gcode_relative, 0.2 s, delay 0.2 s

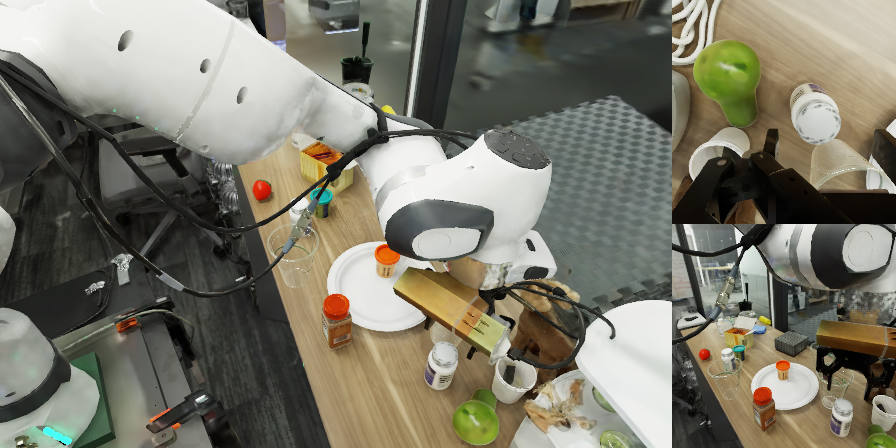R 581 -257 128, -4 -1 -100, -34 94 0, 66. Camera 251 -506 742, 34 62 -70, 88 -48 0

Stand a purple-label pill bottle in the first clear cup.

G91 G1 X-0.4 Y0.3 Z-0.4 A0.0 B0.0 C0.0 S66.2
